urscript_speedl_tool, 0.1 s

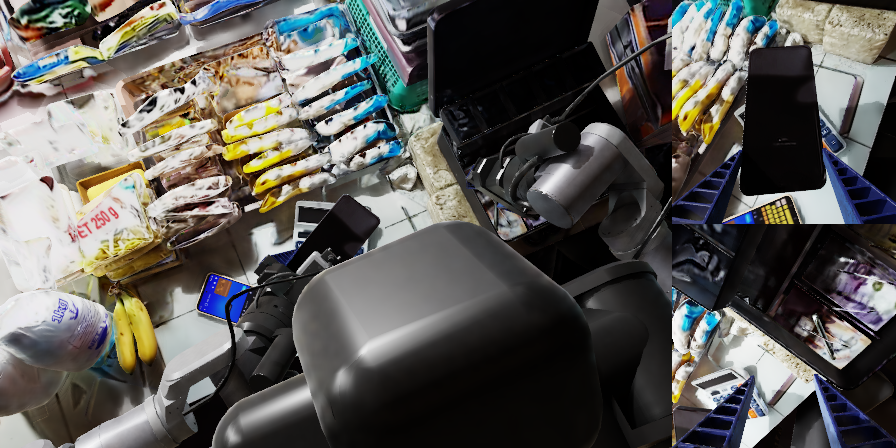R 249 964 233, -13 97 21, 85 22 -47, 60. L -37 996 114, 33 73 60, 77 16 -62, 81. Camera 1158, 0 98 19, 100 0 0

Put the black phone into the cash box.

speedl(in_tool([-0.063, -0.096, -0.014, 0.11, -0.06, 0.88]), a=5) # right
rq_move(40) # right
speedl(in_tool([0.175, 0.062, 0.139, -0.17, 0.16, 0.60]), a=5) # left
rq_move(156) # left
